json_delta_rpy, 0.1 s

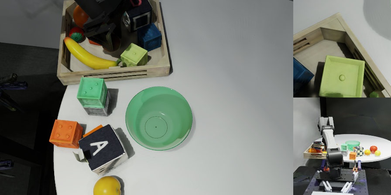R 579 161 73, 54 -30 -79, -48 -88 1, 46. Camera 645 -240 543, 2 43 -90, 100 -7 -1

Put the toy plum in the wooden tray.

{"arm": {"position": {"x": 0.9, "y": 0.3, "z": -2.0}, "rotation": {"roll": -0.1, "pitch": -0.2, "yaw": 0.2}, "grip": 0.55}}
